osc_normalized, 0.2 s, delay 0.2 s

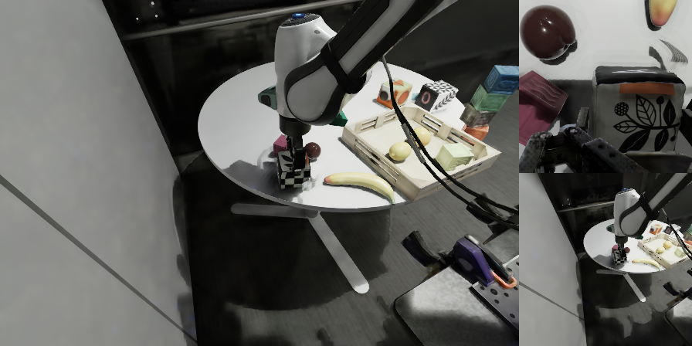R 568 268 62, 0 0 -100, -94 35 0, 86. Camera 141 525 527, 66 -25 -71, -41 -91 -7

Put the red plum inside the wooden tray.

[0.002, -0.001, 0.165, 0.000, 0.000, 0.000, -0.99]
